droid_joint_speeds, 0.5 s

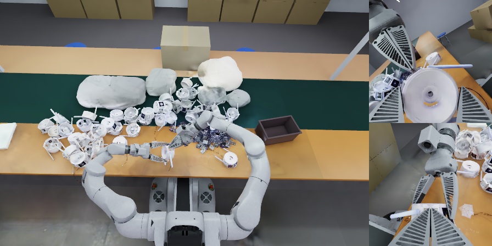R joints 14 -30 -117 -76 63 -2 59, 494 88 202, -22 67 -71, 95 32 0, 0. L joints 12 56 124 -57 -57 -71 -46, 483 120 146, 9 -95 -30, -87 7 -49, 108. Camera -92 16 1373, 55 -1 -83, 1 -100 2

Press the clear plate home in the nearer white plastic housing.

[0.05, -0.07, 0.00, 0.03, -0.01, 0.03, 0.11, 1.00, 0.00, 0.00, 0.00, 0.00, 0.00, 0.00, 0.00, 0.43]
